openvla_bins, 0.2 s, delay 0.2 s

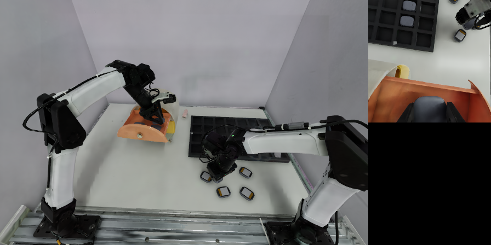R 139 221 677, -9 66 75, -86 33 -39, 43. L -101 -16 683, 51 67 54, 4 61 -79, 40. Camera 672, 2 -75 -66

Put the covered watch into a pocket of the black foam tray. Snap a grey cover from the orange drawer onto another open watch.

140 120 139 127 138 136 87 145 139 125 128 126 128 95
